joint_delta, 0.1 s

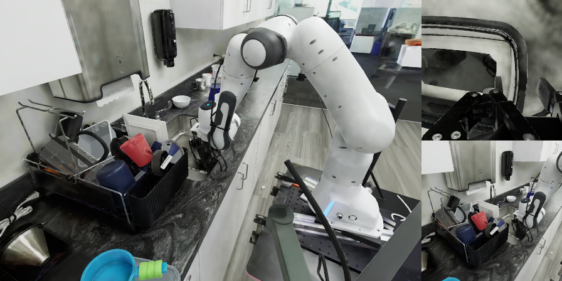R joints 2 45 -15 -122 -14 173 -41, 561 -153 46, 11 -23 -97, -70 68 -24, 46. Camera 94 670 741, 42 -74 -53, -87 -49 0

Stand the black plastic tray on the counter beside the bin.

R489508510507503505497501
